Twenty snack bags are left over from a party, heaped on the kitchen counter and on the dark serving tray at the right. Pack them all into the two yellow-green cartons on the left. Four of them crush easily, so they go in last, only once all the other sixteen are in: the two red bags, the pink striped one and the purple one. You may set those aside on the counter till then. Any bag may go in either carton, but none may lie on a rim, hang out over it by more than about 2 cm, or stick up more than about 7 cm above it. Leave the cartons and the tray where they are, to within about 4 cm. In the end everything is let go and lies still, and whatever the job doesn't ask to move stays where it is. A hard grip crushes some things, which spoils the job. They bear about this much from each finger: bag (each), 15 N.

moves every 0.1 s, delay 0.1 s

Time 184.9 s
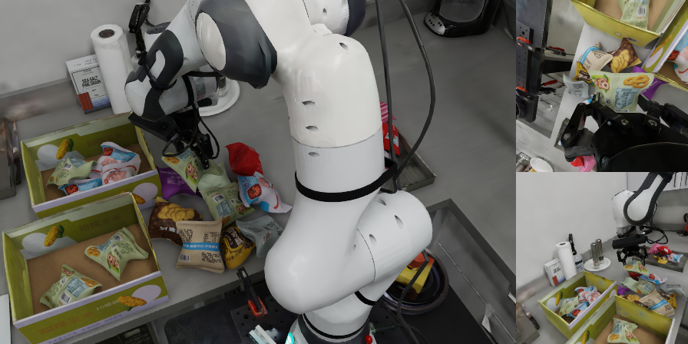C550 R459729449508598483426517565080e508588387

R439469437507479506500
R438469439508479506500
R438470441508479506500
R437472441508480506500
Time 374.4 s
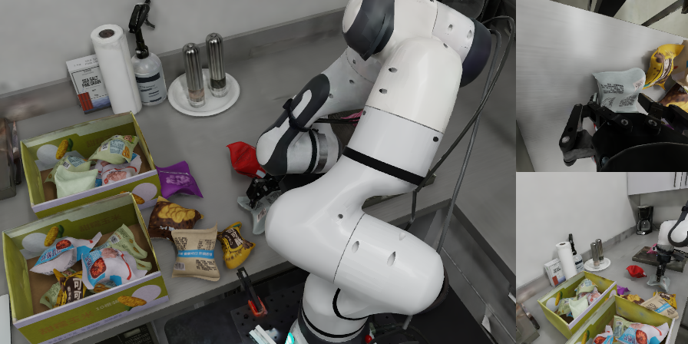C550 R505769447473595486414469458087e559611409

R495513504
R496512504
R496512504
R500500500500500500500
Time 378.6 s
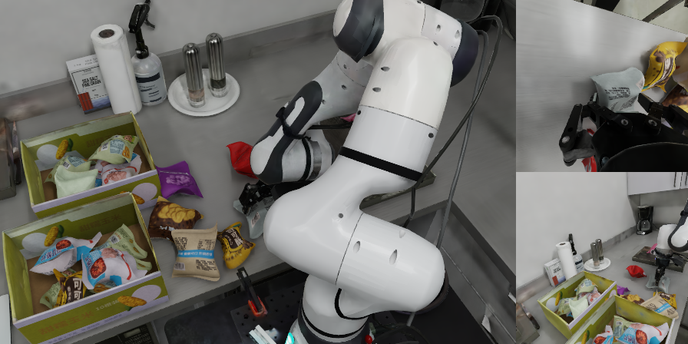C550 R501773445472595486414469459088e556614412

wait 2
R499499502
R497499505
R496499507
R495500508
R494500508
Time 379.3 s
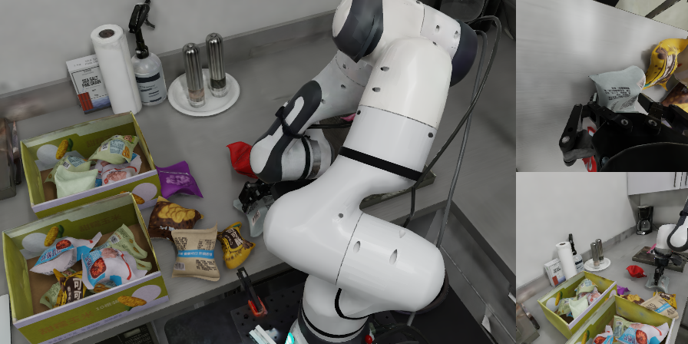C550 R500773447472595487415469458088e556615413

R494500507
R496499504
R497499501
R498499499
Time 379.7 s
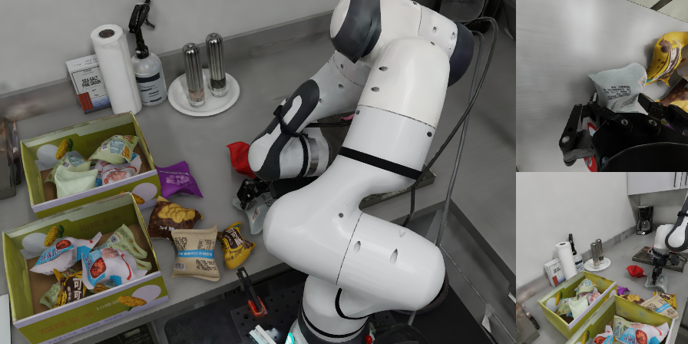C550 R499773449472595488415470458088e555616413

R498498497
R498498497
R498498497
R498498498
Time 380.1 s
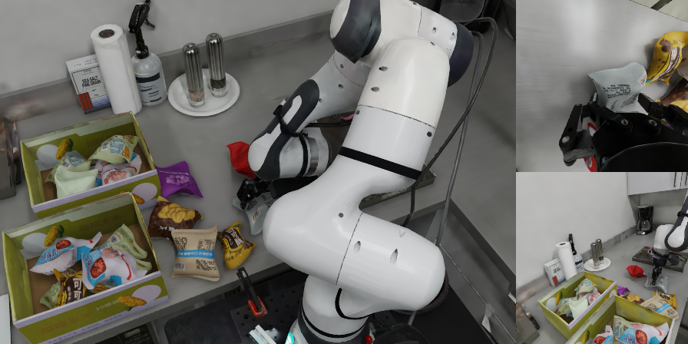C550 R499773449473595487415470458088e555616414

R498498498
R499498499
hold
hold
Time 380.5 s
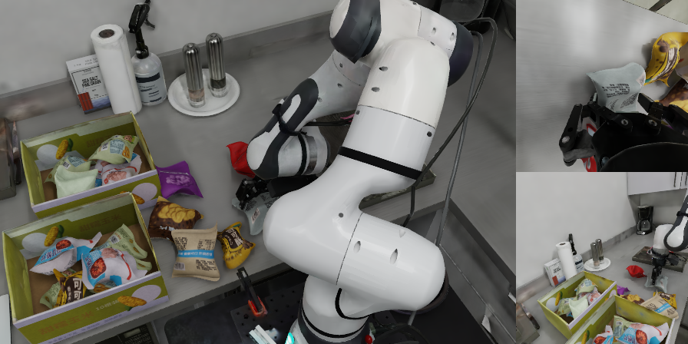C550 R499773449473595486415469458088e555616414

hold
hold
hold
hold
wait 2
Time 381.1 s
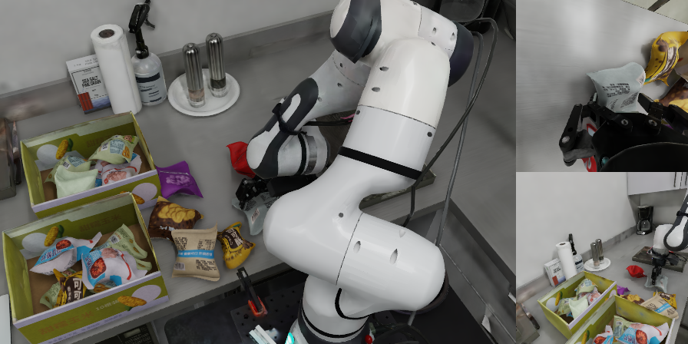C550 R499773449472595486414469459088e555616414

hold
hold
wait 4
R501499499500500500495
R501499499500500500495
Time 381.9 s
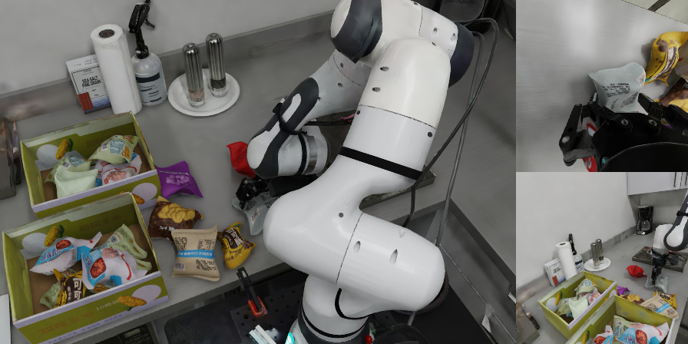C550 R499773449472595486414469459087e555616413

hold
hold
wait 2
R500499499500500500505
R500499500500500500505
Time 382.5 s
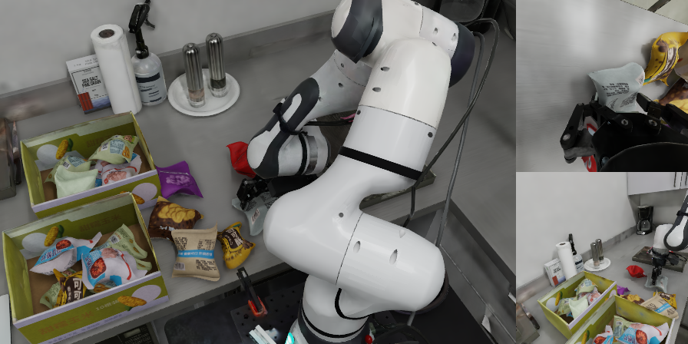C550 R499773449472595486414469459083e555616413

hold
hold
R500500501500500500495
R500500500500500500495
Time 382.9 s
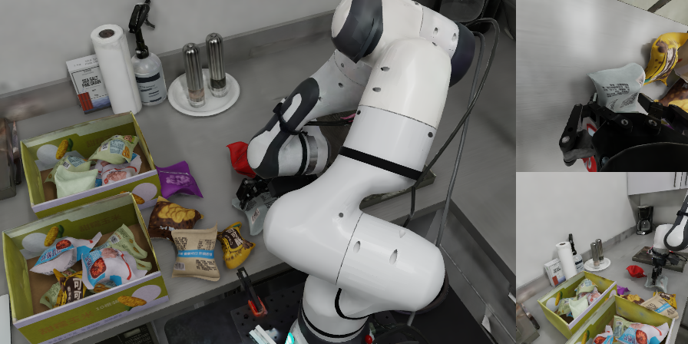C550 R499772449472595485414469459087e555616413

hold
hold
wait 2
R500500500500500500505
R500500500500500500505
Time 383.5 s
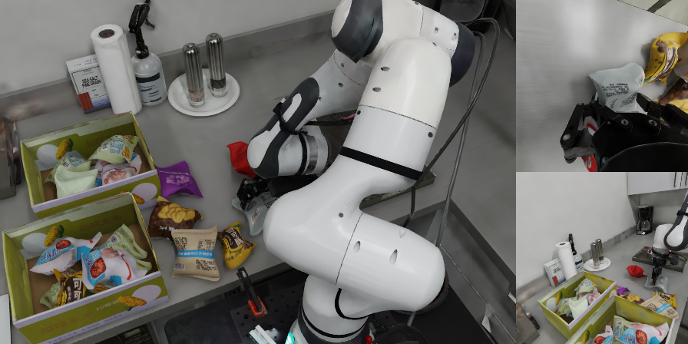C550 R499772449472595486414469459083e555615413

hold
hold
R500500500500500500494
R500500500500500500494
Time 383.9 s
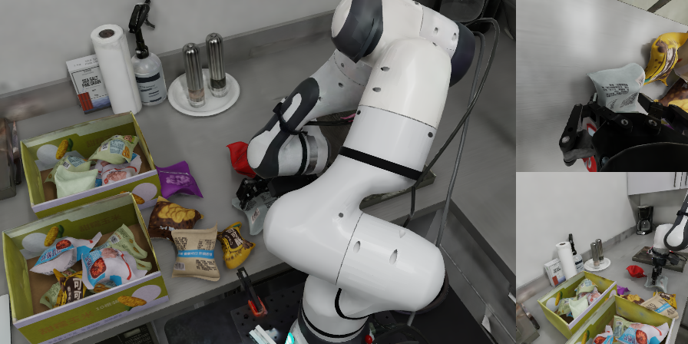C550 R499772449472595486414469459087e555615413

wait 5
R500499500
R500496500
R500494500
R500489500
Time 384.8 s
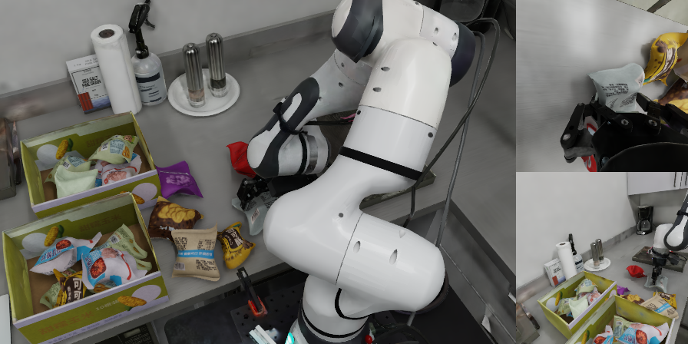C550 R499772449472595485414469459082e556615413

R500485500
R501476500
R501468500
R502464500
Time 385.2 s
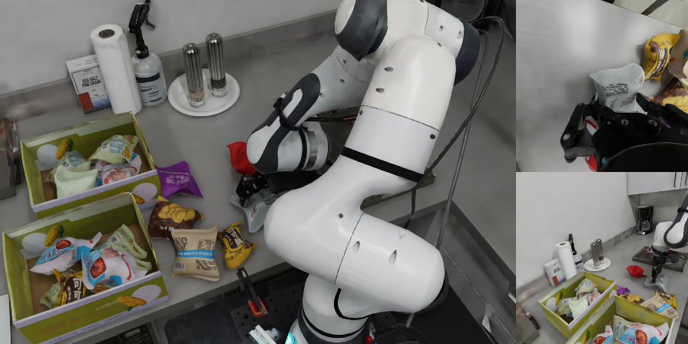C550 R498768449471595485415468459082e556612411

R503462499
R504472499
R504483498
R503493499
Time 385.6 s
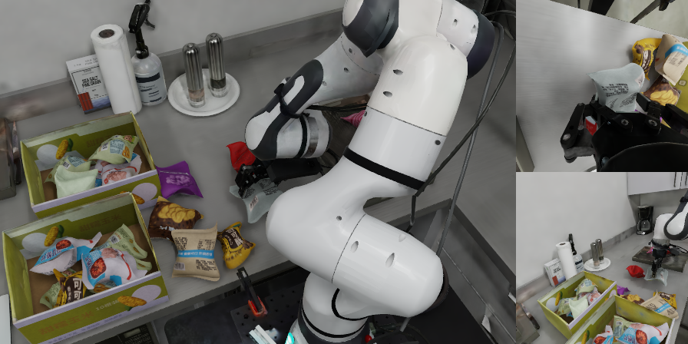C550 R498759449472595485415468459082e557606406

R501497500
hold
R500499502
R500499503
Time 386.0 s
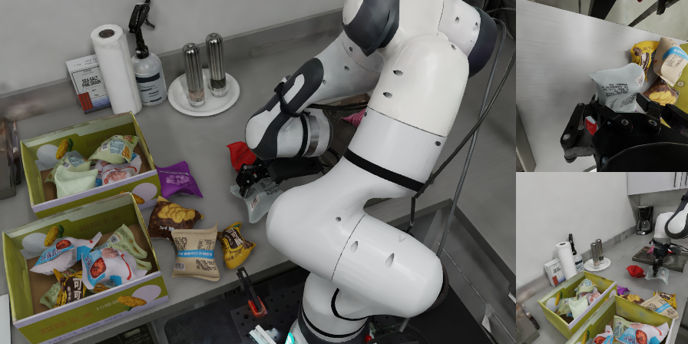C550 R499758448472595485414469459082e557604405

R500499503
R500499503
R500499502
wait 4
R488494503501500500500
R477487506502500500500
R455474512505501499500
R439463516506502497500
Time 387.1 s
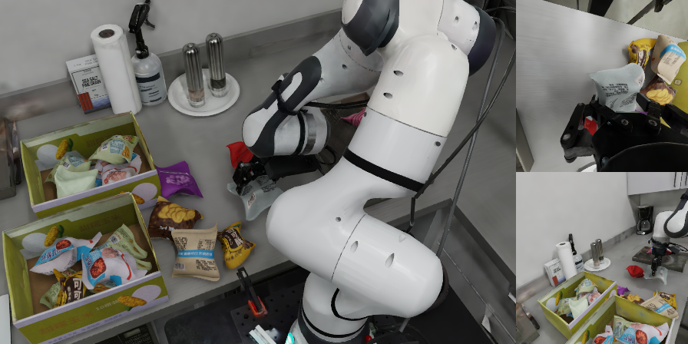C550 R495755450471595486415468458082e555603404

R425455520508503496500
R418449521509503495500
R416447522509503495500
R418447523509504495500
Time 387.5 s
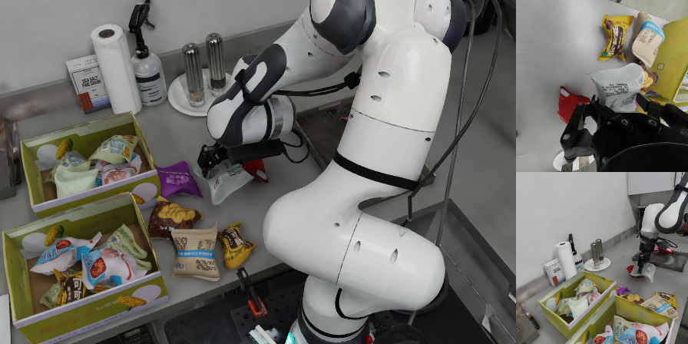C550 R473743455473596493415472455082e543597402

R420449523508504495500
R422450523507505495500
R422451524507505495500
R423452526507505495500
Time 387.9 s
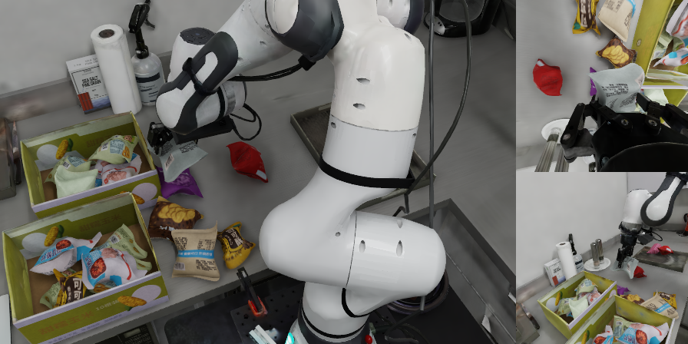C550 R447726460475597502414479453082e528592397

R422453527508505495500
R422455528508504495500
R422467529508504495500
R421480529507504495500
